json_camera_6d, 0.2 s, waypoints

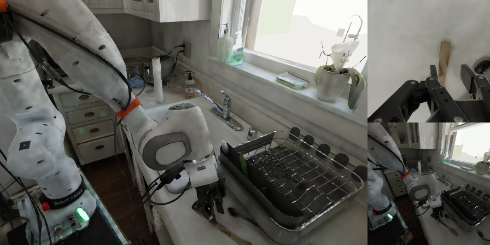R 96 271 575, 29 91 31, 63 -42 65, 38. Camera 589, 0 -84 -55
{"arm": {"position": [0.096, 0.271, 0.575], "rotation": [-0.718, -0.007, 0.696, 0.634, -0.420, 0.650], "gripper": 0.038}}

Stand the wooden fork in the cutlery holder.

{"arm": {"position": [0.094, 0.282, 0.581], "rotation": [-0.722, -0.004, 0.692, 0.629, -0.421, 0.654], "gripper": 0.038}}
